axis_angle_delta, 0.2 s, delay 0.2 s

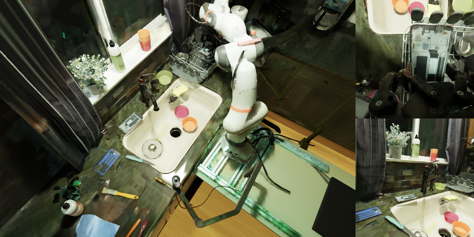R -394 -485 208, 26 2 -97, 4 -100 -1, 78. Camera 652 64 1182, -41 -32 -85, -62 79 0

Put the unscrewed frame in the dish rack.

position: -1.4 -2.2 0.2; rotation: -0.13 -0.57 -0.81 2.2; gripper: 5.5
